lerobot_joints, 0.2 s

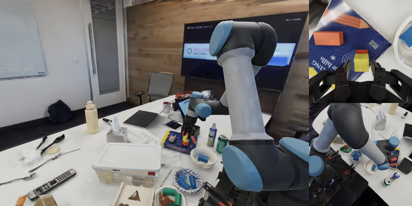R joints -225 -54 115 -153 -84 75, 501 -274 120, 11 5 -99, -86 50 -7, 42. Camera 91 546 662, 62 -71 -34, -75 -66 3
{"j1.pos": -225.1, "j2.pos": -54.4, "j3.pos": 115.4, "j4.pos": -153.2, "j5.pos": -83.5, "j6.pos": 74.9, "grip.pos": 50}

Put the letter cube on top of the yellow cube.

{"j1.pos": -225.1, "j2.pos": -56.5, "j3.pos": 115.3, "j4.pos": -151.0, "j5.pos": -83.6, "j6.pos": 74.2, "grip.pos": 50}
